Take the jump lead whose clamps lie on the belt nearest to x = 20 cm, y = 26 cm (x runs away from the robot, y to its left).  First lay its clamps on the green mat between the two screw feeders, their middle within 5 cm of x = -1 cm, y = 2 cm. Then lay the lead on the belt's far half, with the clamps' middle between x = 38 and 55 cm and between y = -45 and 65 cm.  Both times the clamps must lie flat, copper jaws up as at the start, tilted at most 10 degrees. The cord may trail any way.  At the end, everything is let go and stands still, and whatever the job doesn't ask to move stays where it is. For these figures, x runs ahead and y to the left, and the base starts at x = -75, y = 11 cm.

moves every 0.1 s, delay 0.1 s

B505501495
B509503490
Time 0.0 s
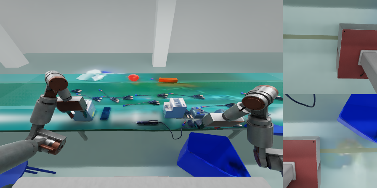C539 R606638333500597525600501498084e645630287 L394634353501600499600499501085e369620310 E500539

B514505486
B517506484
B519507482
B519507481
B519507481
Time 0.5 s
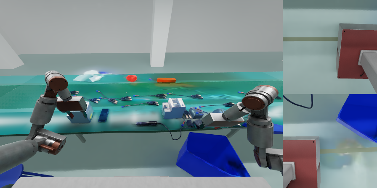C539 R605633334499597525600501499084e644625288 L393630352501600499600499502085e368615307 E500539

B519507481
B519507481
B519508481
B519508481
B519508481
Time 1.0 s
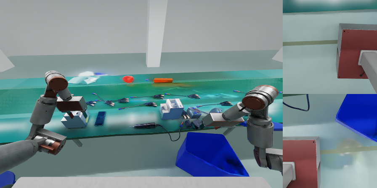C540 R607638332499597525600501498084e646630286 L396635352501600499600499501085e370621308 E500539

B520507481
B520507481
B520507480
B519508480
B519508481
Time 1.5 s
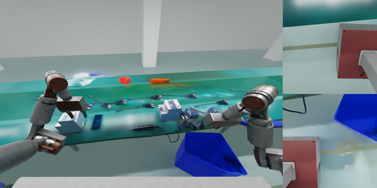C539 R607639335499597525600501498084e646631289 L395636354501600499600499502085e370622310 E500539

B519508481
B519507481
B519507481
B519507481
B519508481
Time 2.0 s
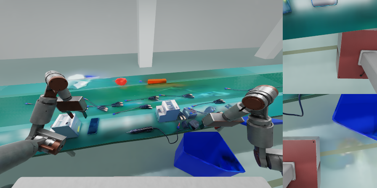C539 R608638333499597525600501498084e647631287 L397635352501600499600499502085e372621308 E500539

B519508481
B519508481
B519508481
B519507480
B519507480
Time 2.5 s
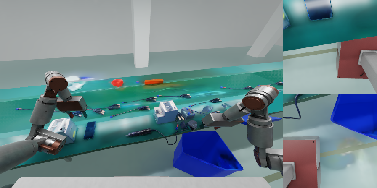C538 R606636339499597525600501500084e646628294 L394633354501600499600499504085e370619309 E500539

B519507480
B519508481
B519508481
B519508481
B519508481
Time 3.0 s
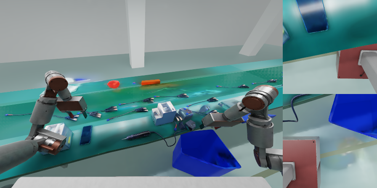C539 R607639336499597525600501499084e646631291 L395636354501600499600499502085e370622310 E500539

B519508481
B519508481
B518508481
B518508481
B518507481
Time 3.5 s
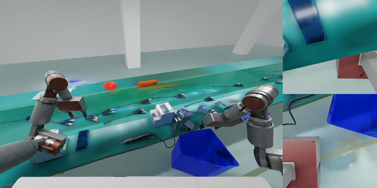C539 R603641333500597525600501497084e641633287 L392638356501600499600499500085e366624312 E500539

B519507481
B519507480
B519508480
B519508481
B519508481
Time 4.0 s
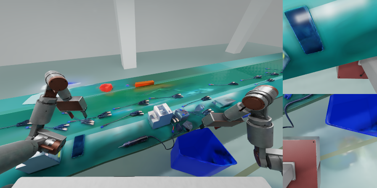C539 R605636334500597525600501497084e643628288 L393633356501600499600499500085e368619312 E500539

B519508481
B519508481
B519508481
B518508481
B518507481
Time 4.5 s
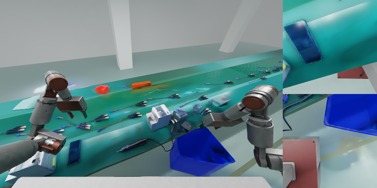C539 R605637334500597525600501498084e644629288 L394634354501600499600499501085e369620310 E500539

B518507480
B519507481
B519507481
B519507481
B519507481
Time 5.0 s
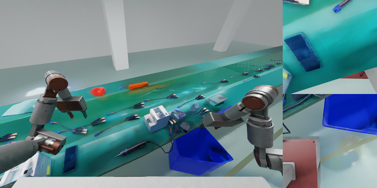C538 R605637336499597525600501498084e644629290 L394634355501600499600499501085e369619311 E500539

B519506480
B520506480
B520506480
B520506481
B520506481
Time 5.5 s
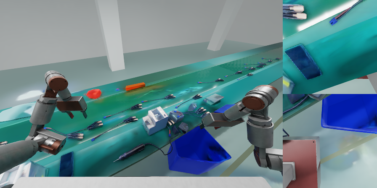C538 R606635336500597525600501497084e644627290 L395632358501600499600499500085e369618314 E500539

B520505481
B520505481
B519505481
B519505481
B519506481
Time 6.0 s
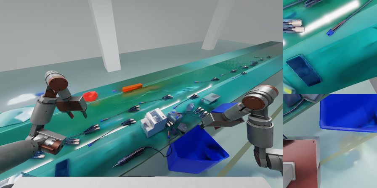C539 R605638336499597525600501499084e644630291 L393635355501600499600499502085e368621311 E500539

B520506481
B520506481
B520505481
B520505481
B520505480
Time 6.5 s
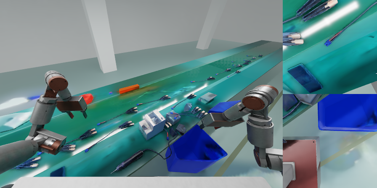C539 R606640338499597525600501499084e645632292 L394637356501600499600499502085e369622311 E500539

B515504485
B510503490
B506501494
hold
hold
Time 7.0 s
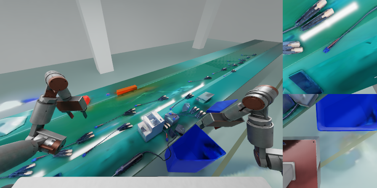C539 R605636332499597525600501499084e644628287 L394633351501600499600499502085e368619306 E500539

hold
hold
hold
L498511500500511500491
L496522500500522500491
L493539499500525500500e463503476
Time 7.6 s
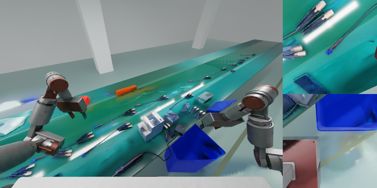C539 R605636332499597525600501499084e644628287 L393637351500600499599500485077e364620302 E500539

L491554499500525500500e461507469
L489559498500524500500
L489559499500524500500
L489559498500524500500
L489558498500523500500
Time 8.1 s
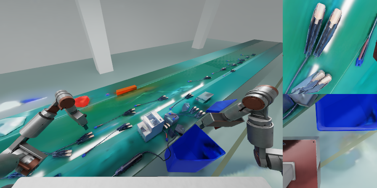C539 R605636332499597525600501499084e644628287 L388668351501600500579499439077e349623289 E500539

L491543498500524500500
L494529499500524500500
L497514499500513501500
L499503500
hold
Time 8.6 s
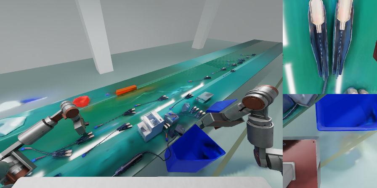C539 R605636332499597525600501499084e644628287 L386681350501600500557500418077e344624282 E500539

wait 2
L496516496500499499500
L493532493500498499500
L494532494
L498527497
L500520498
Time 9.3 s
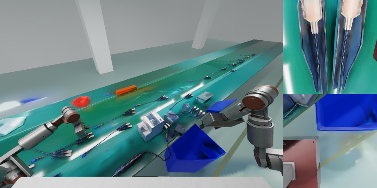C539 R605636332499597525600501499084e644628287 L383694349501600500559500419077e344627278 E500539

L500514499
L500509500
L500506500
L500503500500500500460
L500501500500500500460
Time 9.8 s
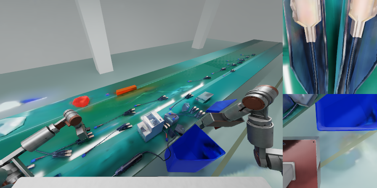C539 R605636332499597525600501499084e644628287 L383698349501600500559499419057e345629277 E500539

L500500500500500500460
L500500500500500500460
L500500500500500500460
L500500500500500500460
L502495501
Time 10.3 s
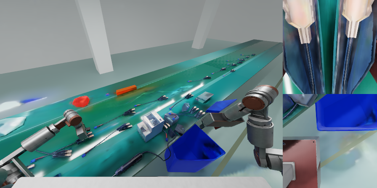C539 R605636332499597525600501499084e644628287 L383698349501600500559499419055e345629277 E500539

L504490503
L511491507500503500490
L516491512500506500490
L516489512500507500490
L516486511501506500490
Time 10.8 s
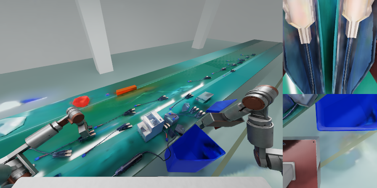C539 R605636332499597525600501499084e644628287 L389694353501600500552500415055e347627282 E500539

L510469508501503500490
L504453504
L502448502
L501449501
L505450500
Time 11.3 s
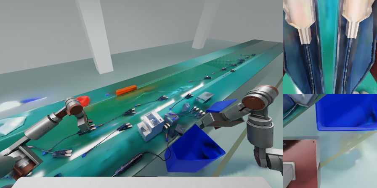C539 R605636332499597525600501499084e644628287 L393672354501600500550500413055e348621290 E500539

L510450498
L506472499
L502493501
hold
hold
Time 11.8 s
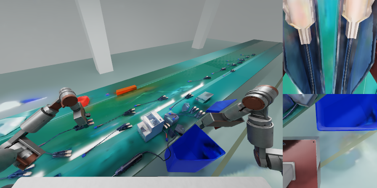C539 R605636332499597525600501499084e644628287 L395659354501600501550500413055e349617295 E500539

hold
hold
hold
hold
L515500496499498500490
L529500492499496500490
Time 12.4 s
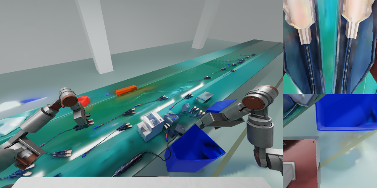C539 R605636332499597525600501499084e644628287 L397659353501600500552500414055e352618296 E500539

L546501488500497500490
L558501485500497500490
L561501485500497500490
L561500485500496500490
L562500484500496500490
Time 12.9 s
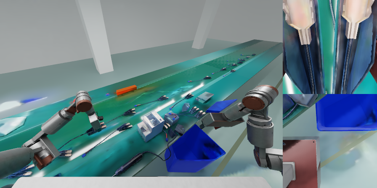C539 R605636332499597525600501499084e644628287 L426660345500600499559499419055e372625302 E500539

L562501484500497500490
L561502484500497499490
L562503484500497499490
L555519486
L548534487
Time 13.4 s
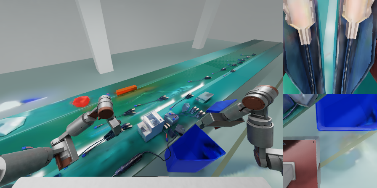C539 R605636332499597525600501499084e644628287 L459663337501600500563499422055e395630303 E500539

L528548491e521522476
L512558496e509526470
L504551497
L501540497
L500530499
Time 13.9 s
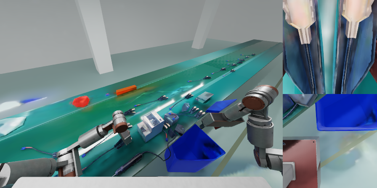C539 R605636332499597525600501499084e644628287 L467689335501600500563499423055e403639293 E500539

L499522499e507511484
L500515500e510511484
L501511499
L500506499
L500504500
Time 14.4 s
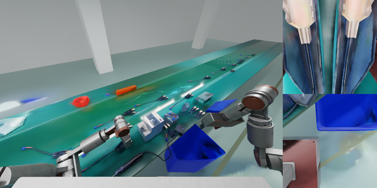C539 R605636332499597525600501499084e644628287 L467697335501600500563499423055e404643288 E500539

L500502500e505503495
Le505503495
hold
hold
hold
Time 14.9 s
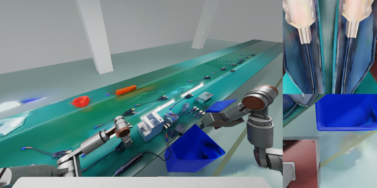C539 R605636332499597525600501499084e644628287 L467697335501600500563499423055e405643287 E500539

L500500500500500500521
L500500500500500500521
L500500500500500500513
hold
hold
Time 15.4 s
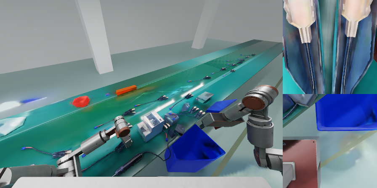C539 R605636332499597525600501499084e644628287 L467697335501600500563499423075e405643287 E500539

hold
L499490500
L499481500
L500468500
L501455501
L501472501
L500494500
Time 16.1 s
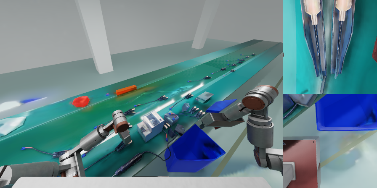C539 R605636332499597525600501499084e644628287 L467682335501600500563500422075e407641290 E500539

hold
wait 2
L500513500501500501500
L500526500
L499527500
L499525500
